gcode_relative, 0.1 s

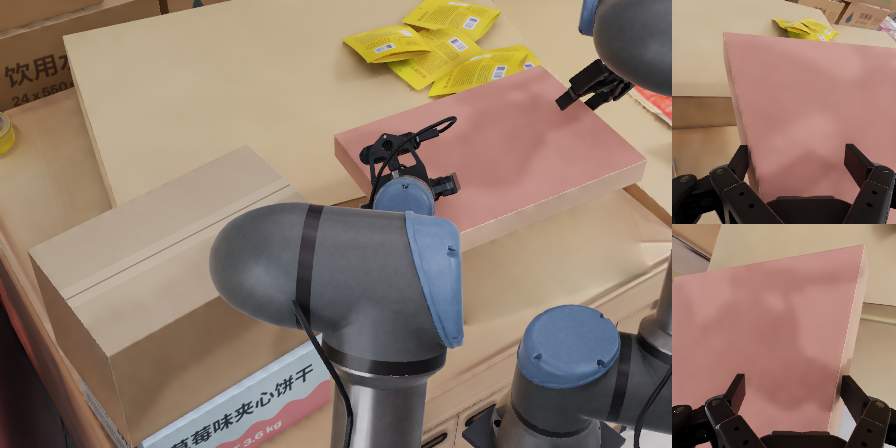R 336 -719 247, 42 48 -77, -2 -84 -54, 88. L 378 -380 236, 50 -59 -64, -53 -79 31, 88. Camera -373 455 1311, 52 -47 -71, -67 -74 0

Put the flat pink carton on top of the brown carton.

T1 G91 G1 X3.2 Y8.2 Z14.8 A0.0 B0.0 C0.0 S87.1
T2 G91 G1 X2.3 Y8.3 Z14.8 A0.1 B-0.1 C0.3 S87.6
